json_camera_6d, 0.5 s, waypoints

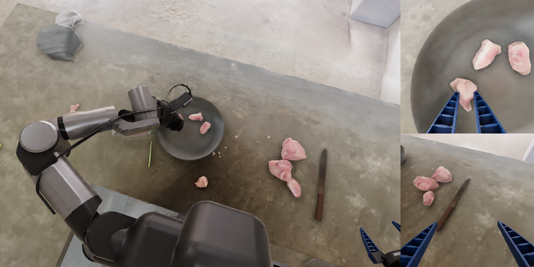R 544 289 718, -15 -57 81, 98 -18 6, 101. L -91 -54 956, 27 2 96, 69 69 -21, 21. Camera 931, 0 -29 -96
{"right": {"position": [0.544, 0.289, 0.718], "rotation": [-0.107, -0.800, -0.590, 0.983, -0.176, 0.061], "gripper": 0.101}, "left": {"position": [-0.091, -0.054, 0.956], "rotation": [0.672, -0.719, -0.176, 0.688, 0.695, -0.209], "gripper": 0.021}}

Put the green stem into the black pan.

{"right": {"position": [0.544, 0.289, 0.718], "rotation": [-0.107, -0.800, -0.590, 0.983, -0.176, 0.061], "gripper": 0.100}, "left": {"position": [-0.091, -0.049, 0.968], "rotation": [0.670, -0.721, -0.175, 0.690, 0.693, -0.209], "gripper": 0.047}}
